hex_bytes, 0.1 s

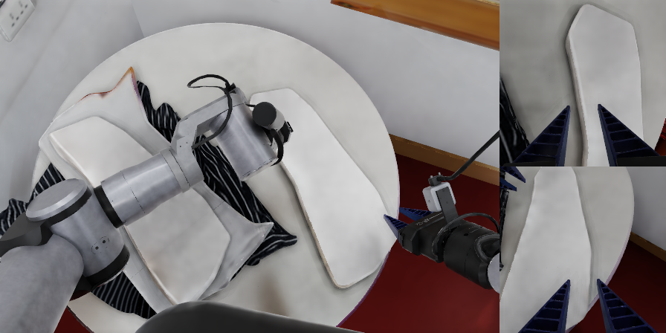R 293 857 213, -44 69 58, 88 21 42, 38. L 43 852 365, 19 90 39, 85 -35 40, 39. Camera 906, 0 94 34, 100 0 0

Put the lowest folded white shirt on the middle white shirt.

7DC80D8218008008009F67F17F582B8008008009F6
